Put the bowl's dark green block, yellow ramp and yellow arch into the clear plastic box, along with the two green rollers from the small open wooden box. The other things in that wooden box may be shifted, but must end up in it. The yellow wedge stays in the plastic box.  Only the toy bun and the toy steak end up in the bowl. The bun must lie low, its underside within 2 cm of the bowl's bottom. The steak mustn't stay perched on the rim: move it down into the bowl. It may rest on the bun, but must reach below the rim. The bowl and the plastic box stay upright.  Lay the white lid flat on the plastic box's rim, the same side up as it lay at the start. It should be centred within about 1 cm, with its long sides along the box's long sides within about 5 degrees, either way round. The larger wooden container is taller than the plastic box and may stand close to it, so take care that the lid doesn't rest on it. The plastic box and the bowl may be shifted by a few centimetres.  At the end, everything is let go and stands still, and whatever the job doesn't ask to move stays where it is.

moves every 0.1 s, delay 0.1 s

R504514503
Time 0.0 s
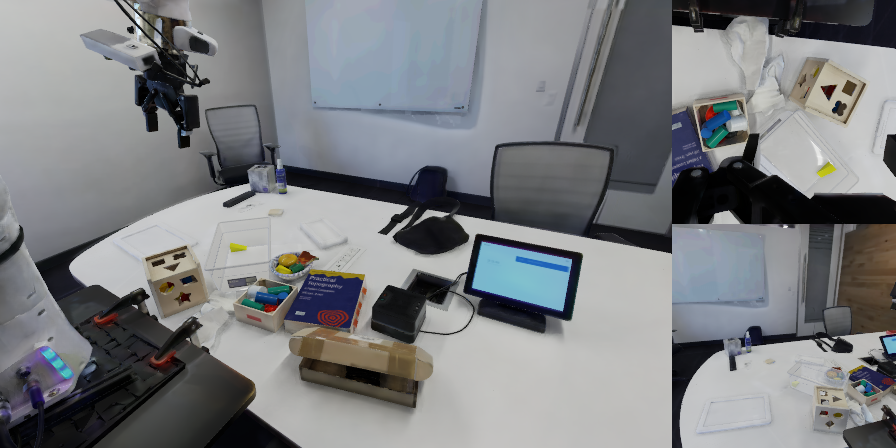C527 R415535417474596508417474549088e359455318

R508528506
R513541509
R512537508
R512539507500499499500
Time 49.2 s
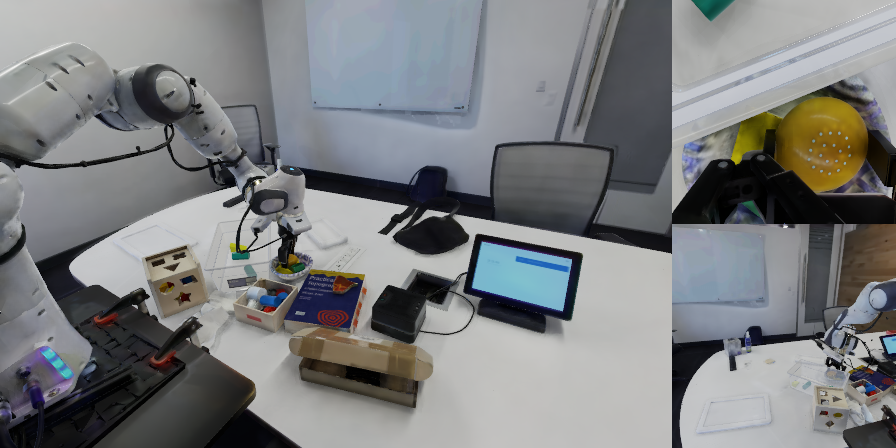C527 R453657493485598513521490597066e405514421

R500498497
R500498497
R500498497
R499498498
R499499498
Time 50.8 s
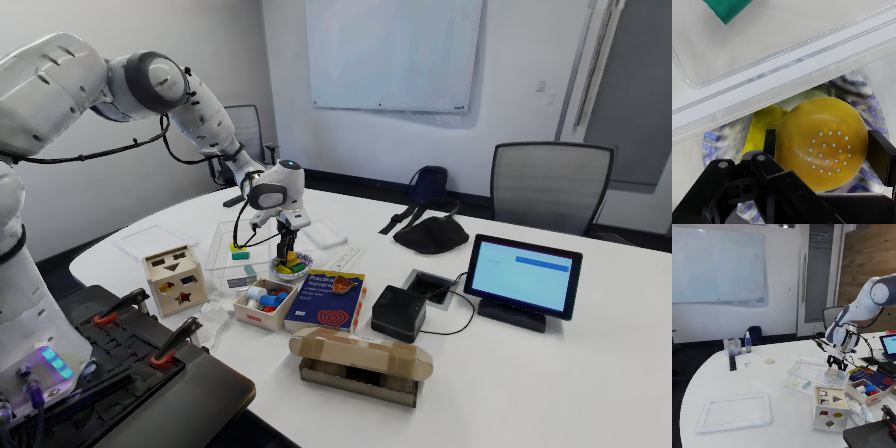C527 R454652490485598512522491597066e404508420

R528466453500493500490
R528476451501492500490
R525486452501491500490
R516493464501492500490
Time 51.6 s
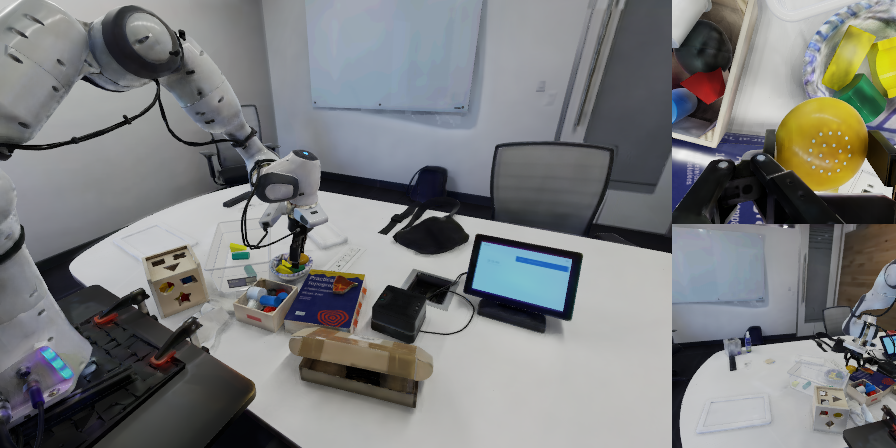C527 R466641467485598509515493599066e409494411

R522501469502492497490
R523502467502492497490
R525504463502492497490
R521504471502493497490
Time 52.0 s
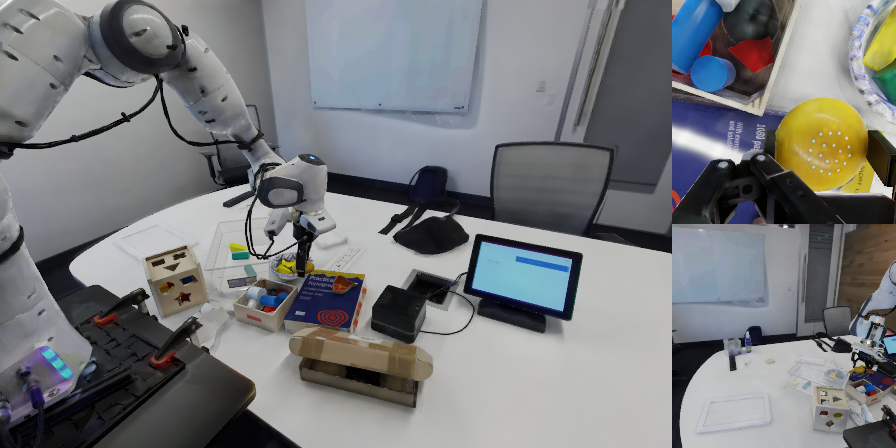C527 R472642455485598508509493599066e413492408

R521508472502493497490
R520511476502492496490
R519513478502492496490
R517515481503493496490
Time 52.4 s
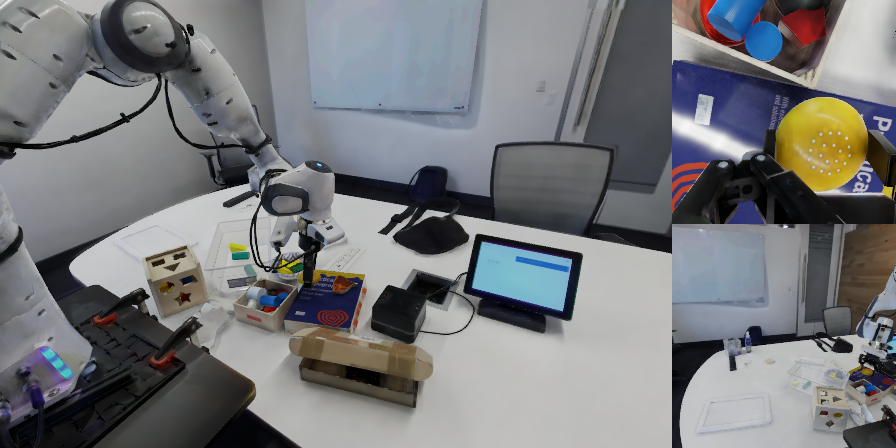C527 R476644445485599507504493600066e417492405

R514513489503494497490
R511515493503495497490
R509517497502495497490
R508518499502496497490
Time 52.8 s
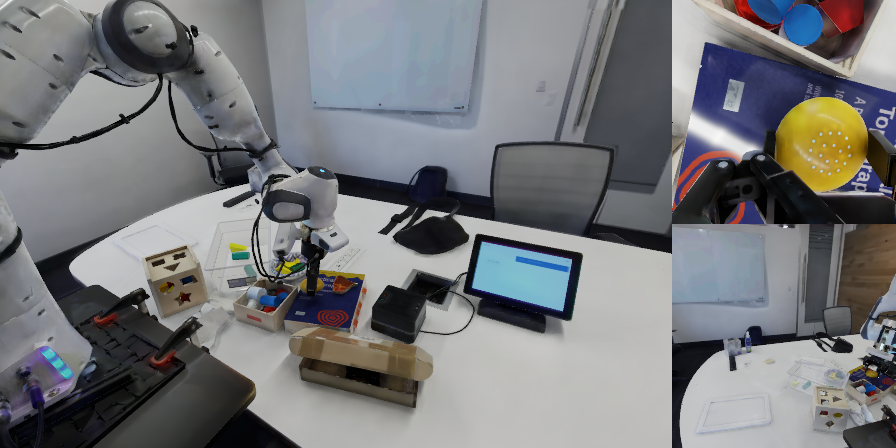C527 R478645439486599507501493600066e419492403

R508519500502496497490
R509519500502496497490
R509518499503497497490
R510518499503497497490
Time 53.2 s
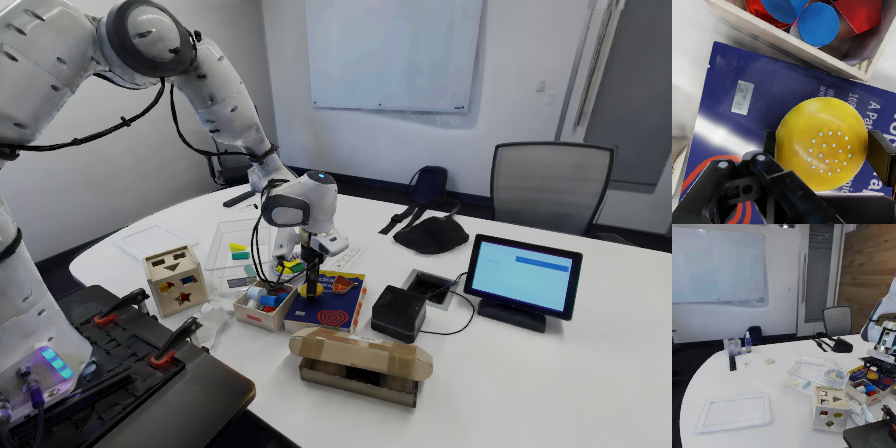C527 R478648437486599506499494600066e420493403

R509516500503497498490
R509513503503497498490
R509511505503498497490
R509510507503498497490
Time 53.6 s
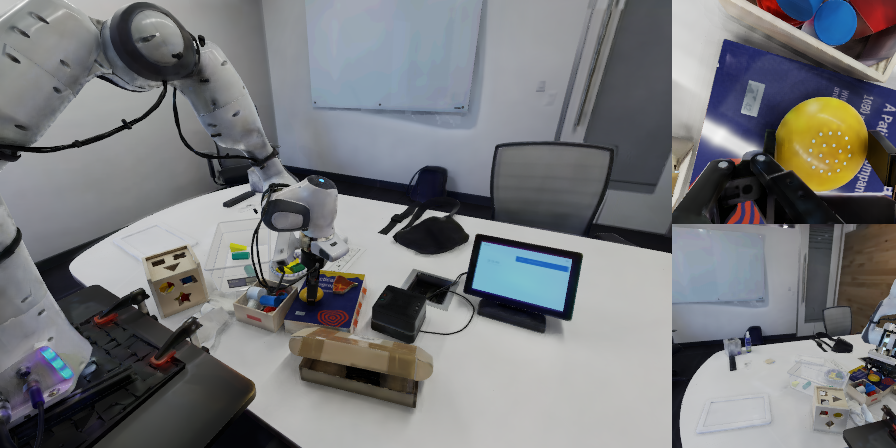C527 R478650435486599506498494600066e421494403

R509509507503498497490
R508509506503498498490
R507507504
R506505504501500500514
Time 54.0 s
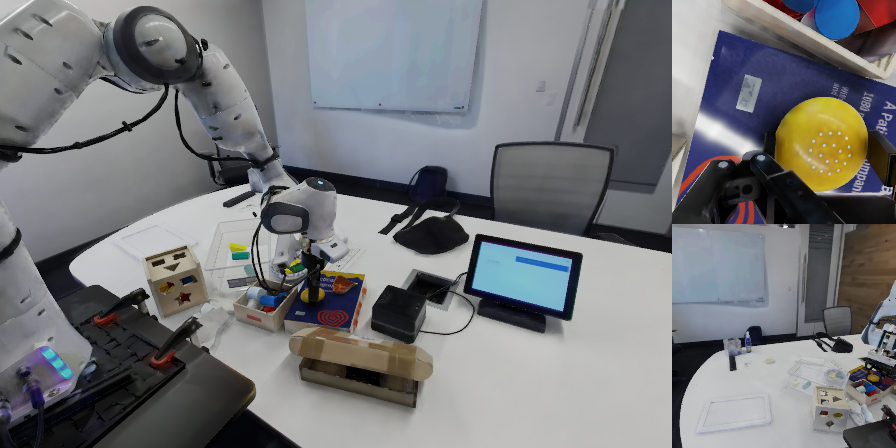C527 R479652436488599507496492600066e422495403

R504502503501500500512
R501500503500500500512
R499499502500500500505
R498499501
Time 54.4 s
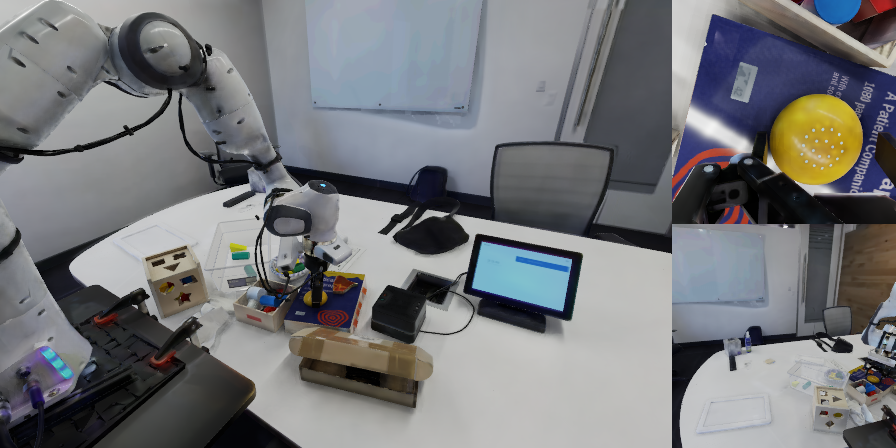C527 R481653437488599508496491600078e423497403

R498499499
R498499499
R498499499
R498499499
R498499499
R498499499
R498499498
R498499498
R499499498
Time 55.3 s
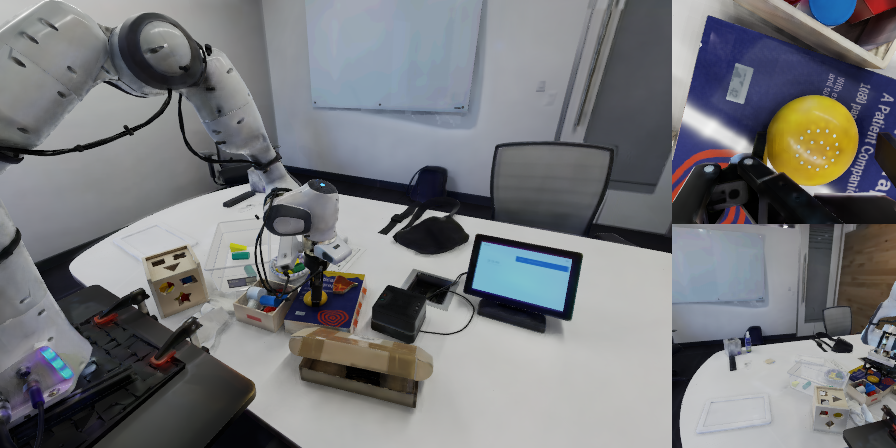C527 R480653437488599509496491599078e423497403

R499499497
R499499497
R500499498
hold
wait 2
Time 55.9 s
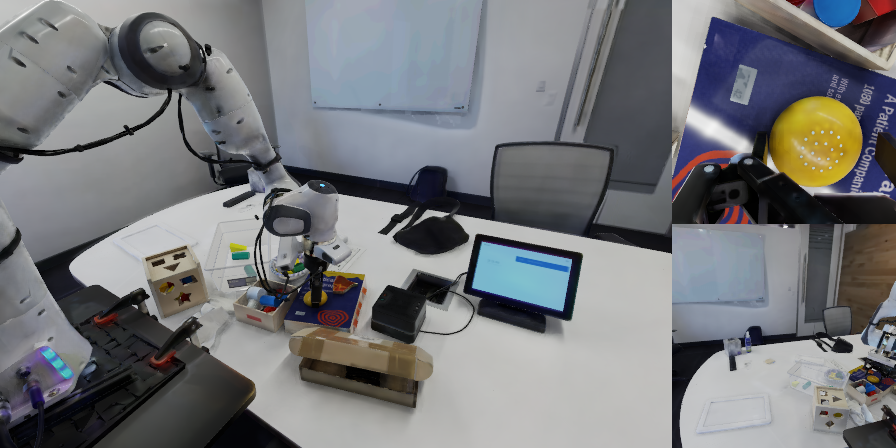C527 R480653437488599508496491600078e423497403

hold
R494489500500505501500
R488480499500510501500
R484466506499517502500
R481455513499522502500
R481450525499525503500
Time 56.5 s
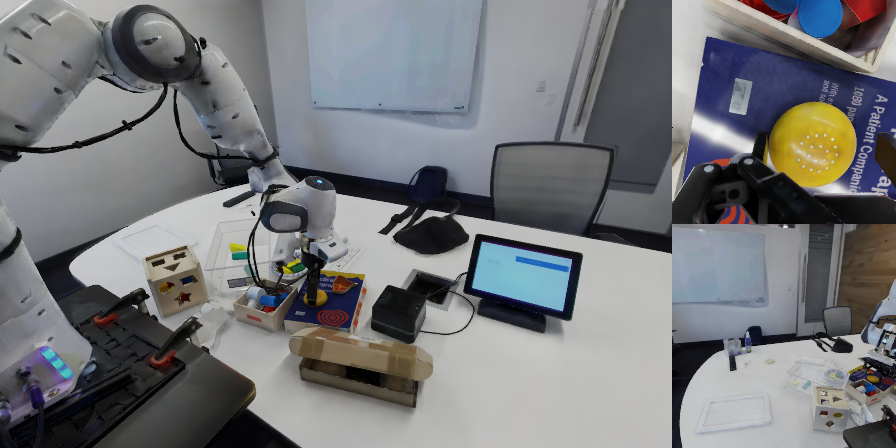C527 R479651437488599508503492600078e421495403

R481451533499526503500
R482460538498525503477
R484470539498525503477
R488481531498520502481
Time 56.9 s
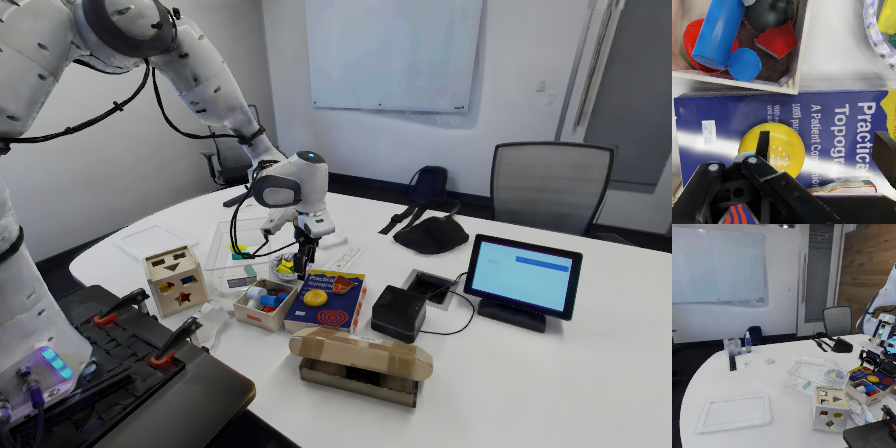C527 R475637447488599511528493596075e412486404

R491491533498519502491
R493497538498520502500
R496500535499518502500
R496508539499519502500
